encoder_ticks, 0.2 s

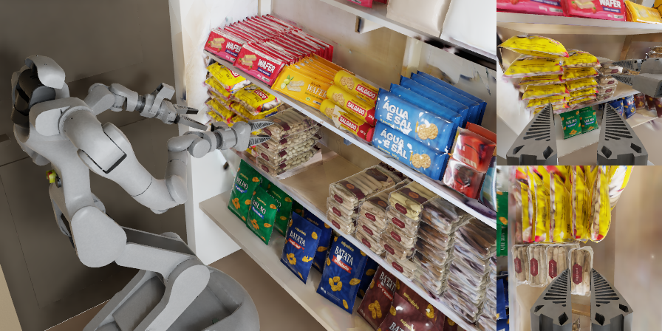R joints -54 -5 -62 -80 -63 -54 14, 488 52 199, 98 8 -21, 21 2 98, 48. L joints 98 17 -17 -134 -10 58 -25, 329 276 189, 86 -23 -45, -26 -96 0, 119. Base. Camera -624 -1432 1308, 47 68 -56, 82 -57 0
1435,1991,1342,1138,1335,1436,2205,48,3166,2237,1856,524,1930,2704,1766,119,0,0,2048

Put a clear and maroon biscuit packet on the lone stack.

1435,1990,1342,1136,1335,1439,2204,61,3166,2237,1856,524,1930,2704,1766,119,0,0,2048
